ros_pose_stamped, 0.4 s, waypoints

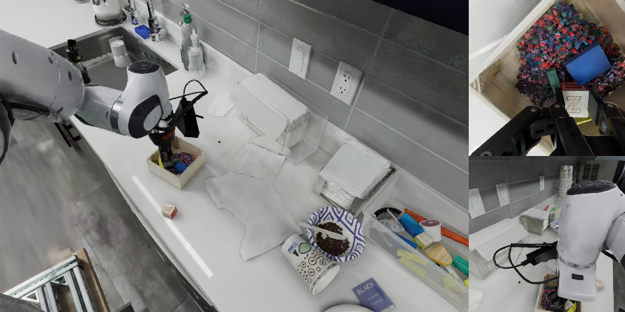R 440 304 40, 0 0 -100, -38 -92 0, 29. Camera 268 -296 769, 37 53 -76, 82 -57 0
pose: {position: {x: 0.4397, y: 0.3037, z: 0.0400}, orientation: {x: 0.981, y: -0.194, z: 0.002, w: 0.000}}
gripper: {position: 0.0292}

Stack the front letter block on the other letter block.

pose: {position: {x: 0.4348, y: 0.2942, z: 0.1004}, orientation: {x: 0.980, y: -0.198, z: 0.000, w: 0.000}}
gripper: {position: 0.0000}
